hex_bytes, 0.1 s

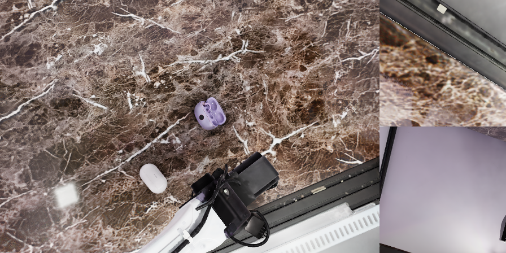R 212 500 373, -94 19 -29, 34 33 -88, 22. L 51 733 -10, 4 100 4, -56 5 -83, 45. Camera 753, 0 98 19, 100 0 0

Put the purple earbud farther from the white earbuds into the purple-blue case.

800800800800800800C218037FD80080680B80194C
